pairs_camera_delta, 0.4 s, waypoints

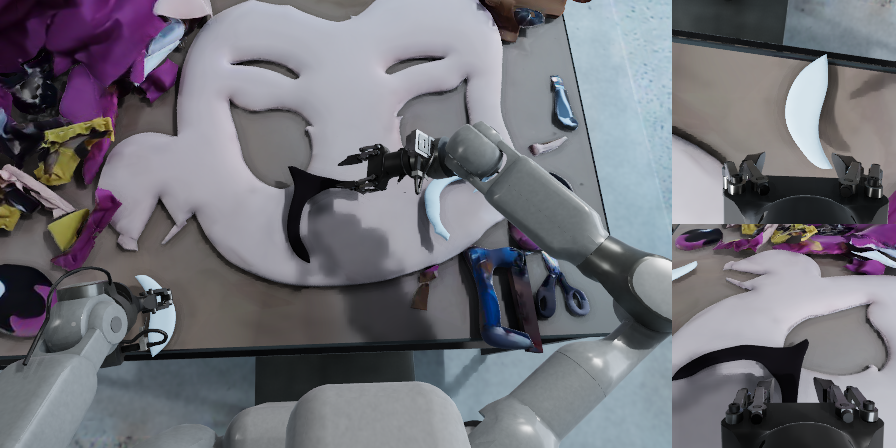R 11 -105 1055, -76 8 65, 9 -97 23, 47. L -361 145 956, -5 5 100, -98 17 -5, 76. Camera 1076, 0 -30 -95

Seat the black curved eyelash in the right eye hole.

R: position x=-16 y=+5 z=+8 rotation rx=-3.5 ry=-4.5 rz=+4.3 grip=+1 | L: position x=+0 y=+0 z=+0 grip=+1
